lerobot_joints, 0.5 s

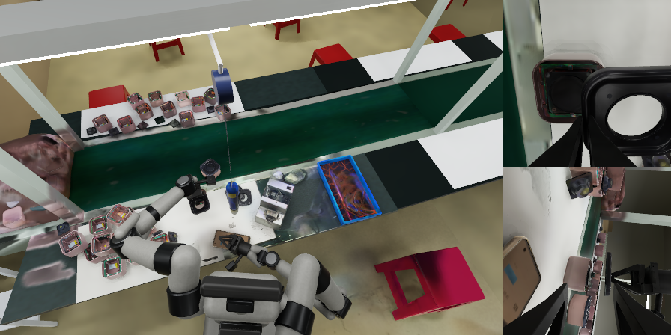R joints 8 43 -53 -119 -91 -12 6, 265 119 92, 34 93 -17, 0 18 98, 39. L joints -36 56 -44 -108 -9 54 -67, 454 265 118, 3 -9 -100, -92 -40 1, 5. Camera -82 -20 1304, 51 3 -86, 8 -100 2
{"right_j1.pos": 8.2, "right_j2.pos": 43.3, "right_j3.pos": -52.7, "right_j4.pos": -118.9, "right_j5.pos": -91.1, "right_j6.pos": -12.4, "right_j7.pos": 6.1, "right_grip.pos": 43, "left_j1.pos": -36.2, "left_j2.pos": 55.6, "left_j3.pos": -43.6, "left_j4.pos": -107.8, "left_j5.pos": -8.8, "left_j6.pos": 53.7, "left_j7.pos": -67.1, "left_grip.pos": 6}

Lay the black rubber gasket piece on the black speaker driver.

{"right_j1.pos": 8.7, "right_j2.pos": 45.4, "right_j3.pos": -52.8, "right_j4.pos": -120.5, "right_j5.pos": -90.7, "right_j6.pos": -12.2, "right_j7.pos": 5.1, "right_grip.pos": 44, "left_j1.pos": -39.8, "left_j2.pos": 50.5, "left_j3.pos": -44.8, "left_j4.pos": -99.7, "left_j5.pos": -13.8, "left_j6.pos": 51.4, "left_j7.pos": -71.6, "left_grip.pos": 0}
